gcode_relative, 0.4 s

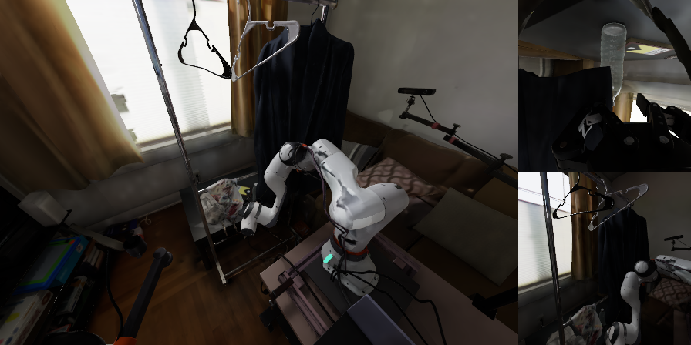R 620 38 160, 76 -60 -25, 61 79 -6, 56. Camera -107 489 1069, 65 -44 -62, -56 -83 0

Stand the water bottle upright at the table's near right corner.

G91 G1 X7.7 Y-4.3 Z-7.1 A0.0 B-1.5 C-2.9 S56.5
